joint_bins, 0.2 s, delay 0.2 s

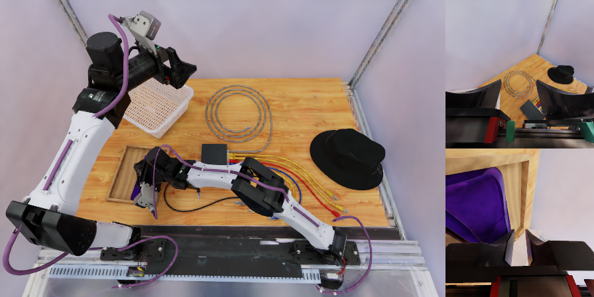R joints 66 145 109 4 -16 -101, 262 325 50, 7 85 -51, 3 51 86, 26. L joints -13 80 87 -11 29 -1, 404 131 420, 74 -67 -7, -66 -75 6, 84. Camera -113 8 855, 50 2 -86, 2 -100 -1

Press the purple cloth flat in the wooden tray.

128 128 128 127 128 127 80 128 128 128 128 128 128 253
